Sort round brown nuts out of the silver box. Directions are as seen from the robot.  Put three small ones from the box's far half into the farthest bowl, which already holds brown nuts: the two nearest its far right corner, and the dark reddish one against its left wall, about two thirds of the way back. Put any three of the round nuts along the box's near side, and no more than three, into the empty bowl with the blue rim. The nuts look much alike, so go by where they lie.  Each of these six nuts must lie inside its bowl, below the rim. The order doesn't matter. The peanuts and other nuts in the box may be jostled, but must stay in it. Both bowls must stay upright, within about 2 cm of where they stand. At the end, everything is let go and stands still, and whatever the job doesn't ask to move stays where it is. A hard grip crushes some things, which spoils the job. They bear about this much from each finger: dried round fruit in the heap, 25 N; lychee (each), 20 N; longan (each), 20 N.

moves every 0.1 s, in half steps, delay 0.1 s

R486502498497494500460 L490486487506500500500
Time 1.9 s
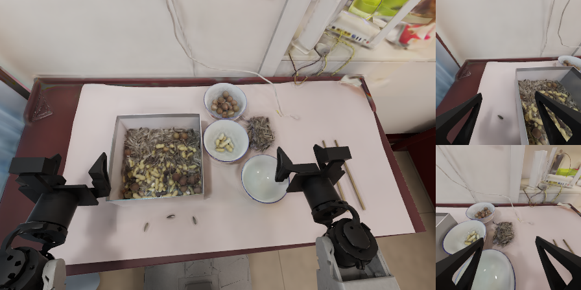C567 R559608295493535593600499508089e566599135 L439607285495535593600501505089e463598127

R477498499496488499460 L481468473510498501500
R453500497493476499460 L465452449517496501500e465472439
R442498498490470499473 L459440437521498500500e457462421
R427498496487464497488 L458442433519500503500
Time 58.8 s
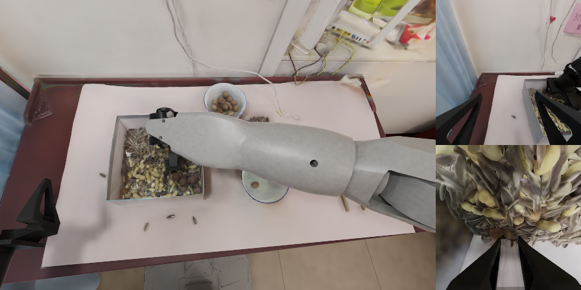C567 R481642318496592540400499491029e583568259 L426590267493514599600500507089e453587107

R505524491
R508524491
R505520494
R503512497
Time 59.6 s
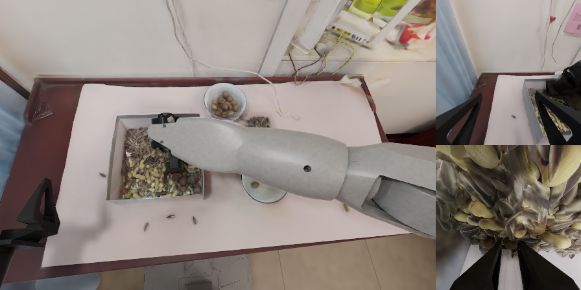C567 R482646318496592540400499493024e582570258 L426590267493514599600500507089e453587107

R502506494498500499494
R502506494498500499494
R504506495498500499495
R501504496
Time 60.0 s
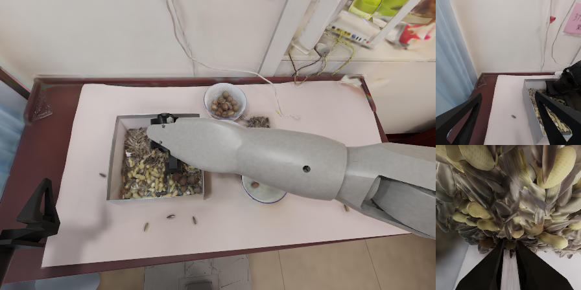C567 R481646317496592540400499493019e582570258 L426590267493514599600500507089e453587107

R501506496
R501504496498500499507
R501504496
R501504496
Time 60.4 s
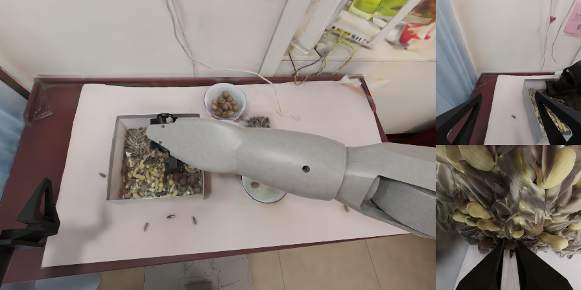C567 R481646317497592540400500493019e582570258 L426590267493514599600500507089e453587107

R501476493
R501448490
R499404489499502502500
R495370493499506504500
R504348517502508507500
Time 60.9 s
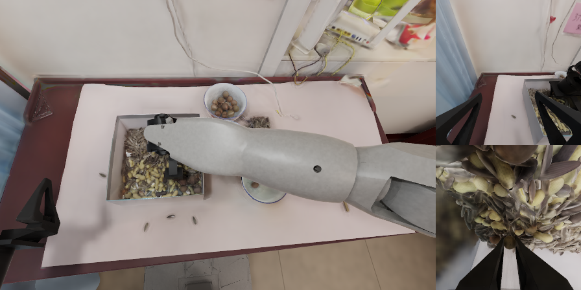C567 R483636310500594533400502494019e586567259 L426590267493514599600500507089e453587107

R520344535503508505500
R557388569500512503500
R580430597497514503500
R598470617497516500500
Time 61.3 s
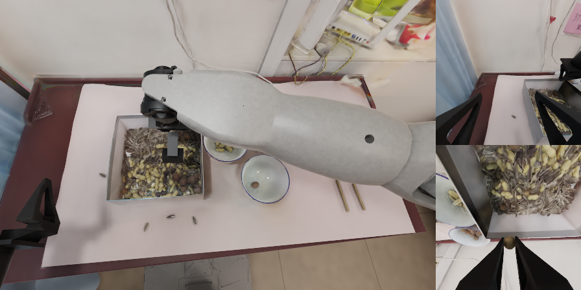C567 R489616316500595531400500499019e591560262 L426590267493514599600500507089e453587107

R599494618497516500500
R582516601499512502500
R568528587499510502500
R554544572499508502500
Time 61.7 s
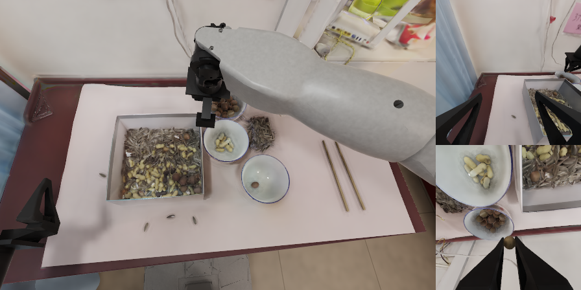C567 R510620337503597525400501508019e596557263 L426590267493514599600500507089e453587107

R542554565500508503500
R533564551502506501500e477524493
R526568543502504501500e471526494
R517554533502504501500
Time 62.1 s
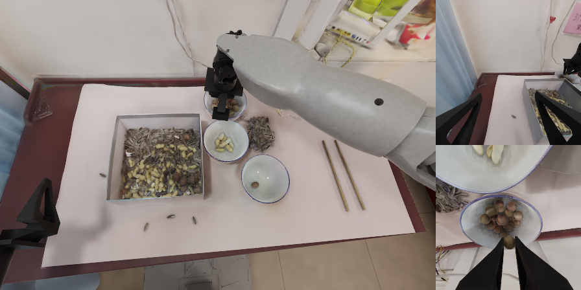C567 R518636347503597523401500512019e595559262 L426590267493514599600500507089e453587107

R511532533
R502504528
R492486519
R491480516
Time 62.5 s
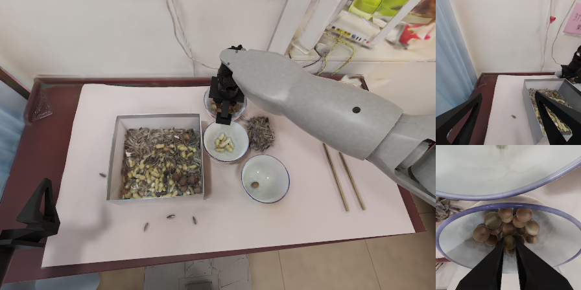C567 R521643348504597522401501513019e592562261 L426590267493514599600500507089e453587107

R493480518
R493478518
R493480518
R494482513
R497486510
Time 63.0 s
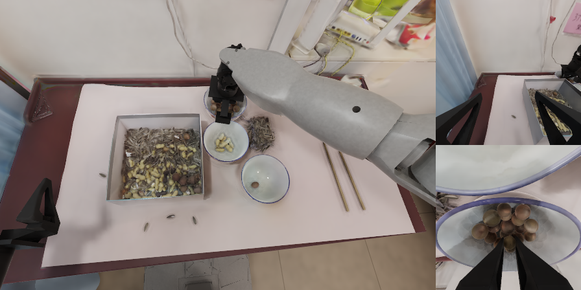C567 R520642349504597523401501513019e592562261 L426590267493514599600500507089e453587107

R499494504
hold
hold
hold
R500500500497500500514
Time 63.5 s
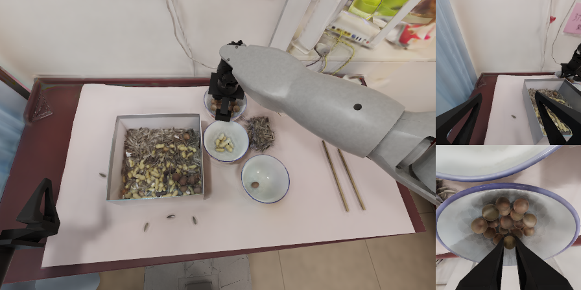C567 R520641350504597524401501513019e592561262 L426590267493514599600500507089e453587107

R500498500497500500513
R494476495500500500509
R491456492
R482418490501500498500
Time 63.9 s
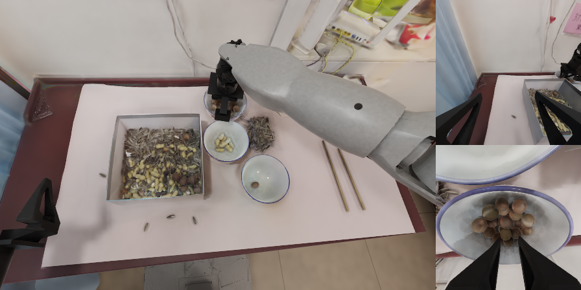C567 R518638348503597523401501512030e592560262 L426590267493514599600500507089e453587107

R482394493503500497500
R472384484507500495500
R461386472507500495500
R434418444507496495500
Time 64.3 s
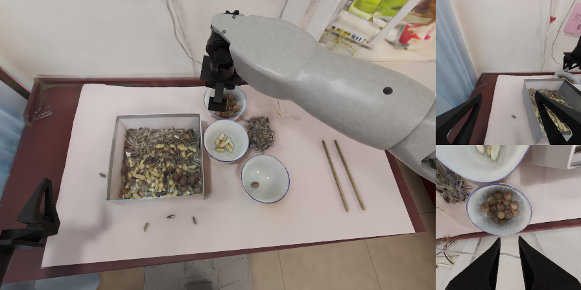C567 R514618346507596526401504513030e594556264 L426590267493514599600500507089e453587107

R419444429506496492500
R403480413505496491500
R393500410504494493500
R404522416505494494500
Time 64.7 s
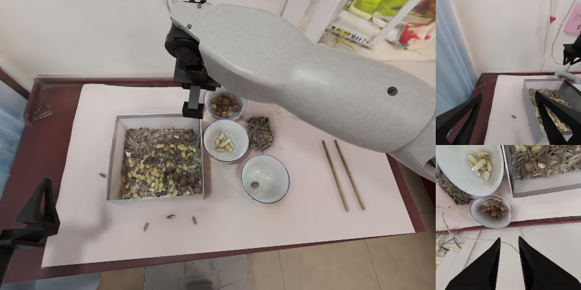C567 R497608331513594531401509512030e588556266 L426590267493514599600500507089e453587107

R417540422506496492500
R447566439504496493500e461510503
R471584457501496493500e473506501
R500584484502500494500
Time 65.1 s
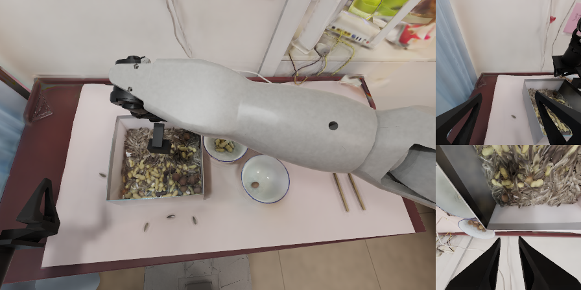C567 R484618317515593534401513508030e579560266 L426590267493514599600500507089e453587107

R516578509504504495500
R516570503
R514558496500500497500
R511540493
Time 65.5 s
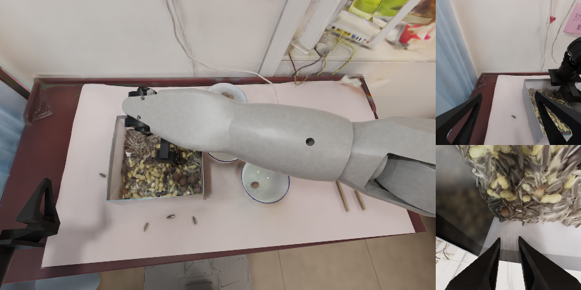C567 R487633318518591537402515510030e578563264 L426590267493514599600500507089e453587107

R505522497
R504514501
R505510504
R503506503
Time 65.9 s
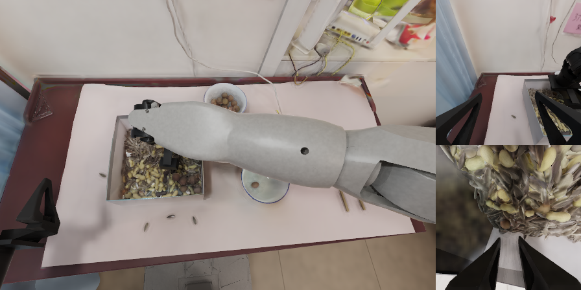C567 R487637316518591536402516509030e578565263 L426590267493514599600500507089e453587107

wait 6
R504506498
R507510498
R511512499501500498500
R513514498
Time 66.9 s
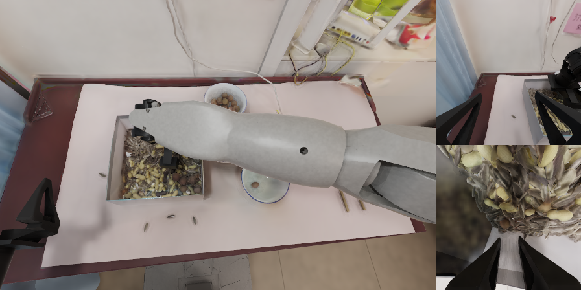C567 R487637317518591537402515509030e578565263 L426590267493514599600500507089e453587107

R508512496
R510512498
R513512500500502497500
R514516499
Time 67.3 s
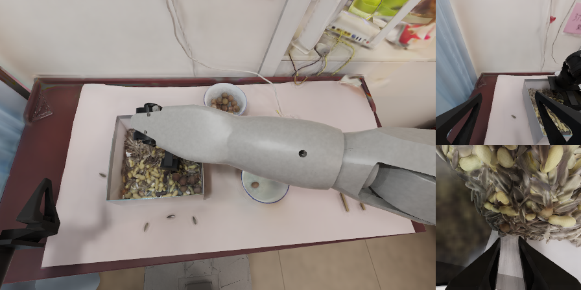C567 R488639317518591537402515509030e578566262 L426590267493514599600500507089e453587107

R510518498
R505514497
R504514498
R504514498
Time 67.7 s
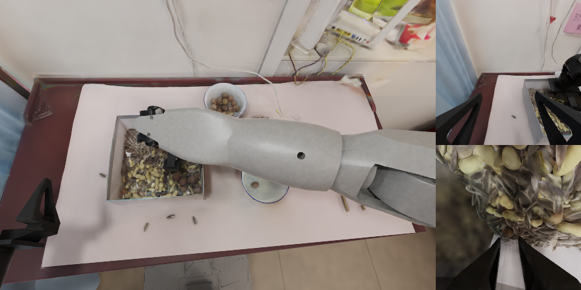C567 R489642317519591537402516510030e578567261 L426590267493514599600500507089e453587107

R506512500e502514488
R505514497e502516488
R505520494
R505512497
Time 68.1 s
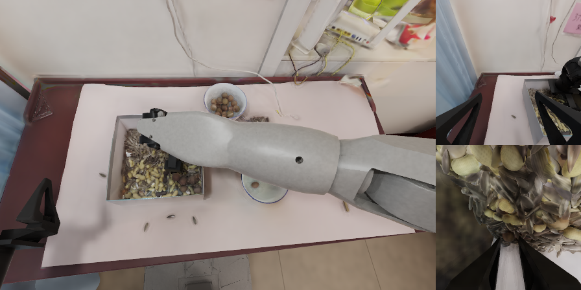C567 R490644317519591537402516511030e578568260 L426590267493514599600500507089e453587107

R506512500
R504514501
R504514498
R505510497500498500495
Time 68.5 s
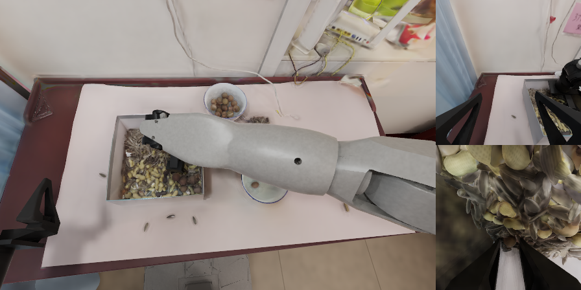C567 R491646317520591537402516512030e578569260 L426590267493514599600500507089e453587107

R500500500500500500495
R500500500500500500494
R498500499500500500494
R501500498500500500494
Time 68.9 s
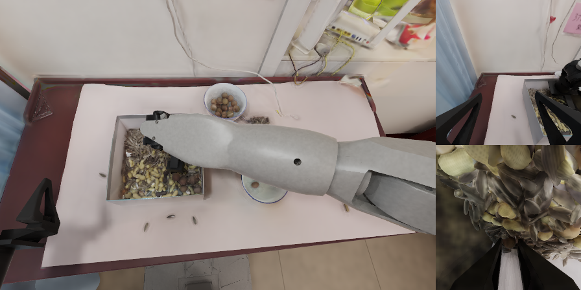C567 R491646318519591537402516511022e578569260 L426590267493514599600500507089e453587107

R501500498500500500494
hold
hold
R501502498498498499500
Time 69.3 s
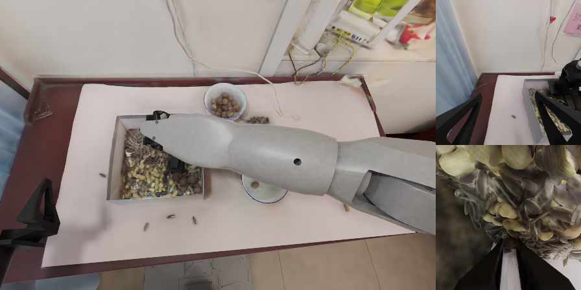C567 R491646317519591537402516511021e578569260 L426590267493514599600500507089e453587107

R501502498498496499507
hold
hold
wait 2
R498476499
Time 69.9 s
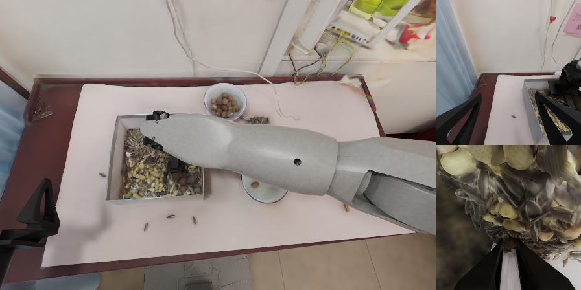C567 R491646317519591537402516510021e579569260 L426590267493514599600500507089e453587107

R498452499499500502500
R498418496496500505500
R505390504495500506500
R518374516495500506500
